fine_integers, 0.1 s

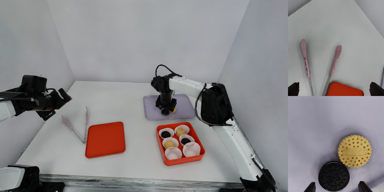R 442 -132 38, 22 -13 -97, -42 -91 3, 59. L 314 389 182, 69 0 -72, 49 -73 47, 96. Camera -167 -9 655, 76 1 -64, 3 -100 1
44156,-13200,3824,29628,-6522,3712,5860,31437,38881,18172,24967,9807,10057,9620

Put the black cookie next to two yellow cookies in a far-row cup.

44539,-12930,2249,29756,-6556,3987,5948,31451,38879,18199,24961,9803,10070,9620
